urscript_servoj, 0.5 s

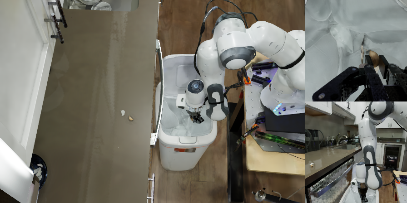R joints 6 50 1 -142 0 188 -32, 361 45 -343, -8 -1 -100, -64 77 4, 18. Camera 525 849 1403, 3 -45 -89, -100 -8 1
servoj([0.1127, 0.8685, 0.0088, -2.4725, -0.0051, 3.2731, -0.5591])
rq_move(202)

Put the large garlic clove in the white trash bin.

servoj([0.0825, 0.9896, 0.0161, -2.3849, -0.0199, 3.3160, -0.5815])
rq_move(255)
